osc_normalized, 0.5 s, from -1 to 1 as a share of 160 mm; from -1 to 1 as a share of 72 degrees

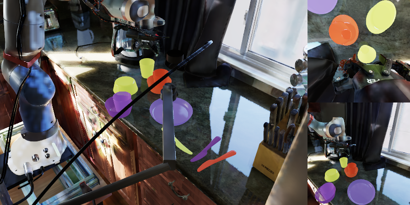R 579 106 104, 0 -3 -100, -53 85 -3, 88. Camera -147 -859 746, 50 62 -60, 78 -62 0

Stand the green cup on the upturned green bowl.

[-0.002, -0.002, 0.001, -0.001, -0.003, 0.001, -1.00]
